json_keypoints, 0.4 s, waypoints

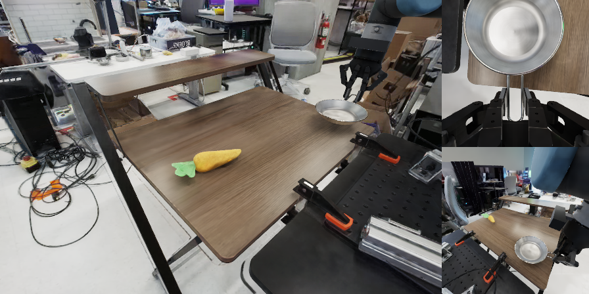R 467 -295 73, -4 17 -98, 99 13 -2, 22. Camera 223 466 339, 61 -55 -58, -65 -76 4
{"arm": {"points": [471.6, -315.8, 191.0, 446.1, -297.6, 73.3, 487.6, -292.1, 72.6]}}

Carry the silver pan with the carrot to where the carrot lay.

{"arm": {"points": [473.2, -354.1, 144.6, 457.3, -325.1, 28.8, 477.0, -321.6, 28.7]}}
